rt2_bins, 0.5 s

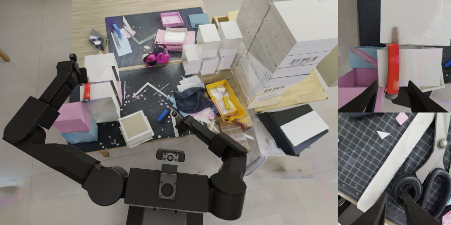R 449 -43 23, 18 21 -96, 78 -63 1, 25. L 475 481 413, 25 8 -96, 29 -96 0, 44. Camera -84 -2 1266, 45 3 -89, 10 -99 2

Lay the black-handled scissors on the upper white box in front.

0 129 128 121 128 128 128 189 128 128 128 128 128 128 138
